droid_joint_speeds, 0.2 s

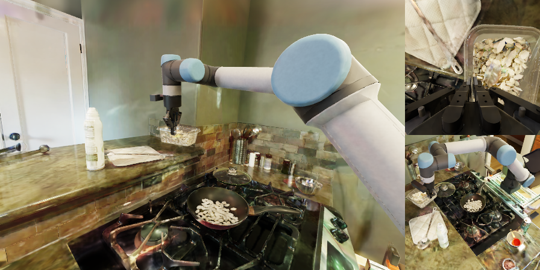R joints -188 -48 41 -88 -97 -28, 799 -6 288, 5 -14 -99, 34 -93 15, 3. Camera 258 483 414, 60 -78 -19, -78 -62 7

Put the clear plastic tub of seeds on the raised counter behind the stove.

[-0.04, 0.30, -0.40, 0.14, -0.05, 0.45, 1.00]
